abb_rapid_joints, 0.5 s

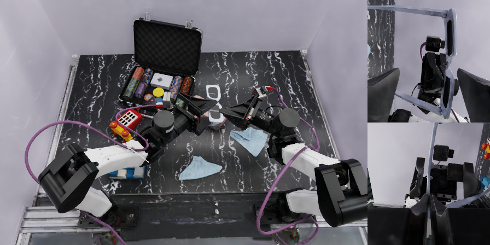R joints 12 73 23 62 -47 101, 266 -93 269, 50 86 12, 4 12 -99, 4. L joints -48 84 40 40 -2 -92, 283 -52 243, 70 -71 -8, 7 -4 100, 86. Camera -180 29 965, 50 1 -86, -2 -100 -2
T_ROB_R: MoveAbsJ [12.5,72.7,22.9,61.6,-46.8,100.7], vmax, fine, tool0;
T_ROB_R: g_MoveTo 4.0;
T_ROB_L: MoveAbsJ [-48.3,84.0,39.7,39.9,-2.3,-91.8], vmax, fine, tool0;
T_ROB_L: g_MoveTo 86.4;

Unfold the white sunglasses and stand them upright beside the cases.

T_ROB_R: g_MoveTo 0.0;
T_ROB_L: MoveAbsJ [-54.7,77.3,34.6,40.0,-10.0,-93.5], vmax, fine, tool0;
T_ROB_L: g_MoveTo 87.0;
